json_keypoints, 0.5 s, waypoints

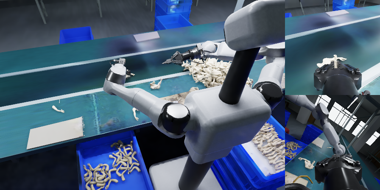R 509 53 308, 8 97 -22, 84 5 54, 0. L 806 234 42, 68 -32 -66, -43 -90 0, 8. Camera -370 440 981, 68 -19 -71, -28 -96 0
{"right": {"points": [499.8, -64.1, 334.7, 501.0, 52.0, 302.9, 517.8, 53.1, 313.7]}, "left": {"points": [724.8, 273.2, 121.5, 800.2, 221.8, 42.3, 812.1, 247.0, 42.1]}}

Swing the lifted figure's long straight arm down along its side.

{"right": {"points": [499.1, -63.7, 334.4, 500.3, 52.4, 302.6, 517.1, 53.5, 313.4]}, "left": {"points": [724.7, 273.8, 114.5, 801.9, 225.9, 35.4, 810.4, 244.0, 35.4]}}
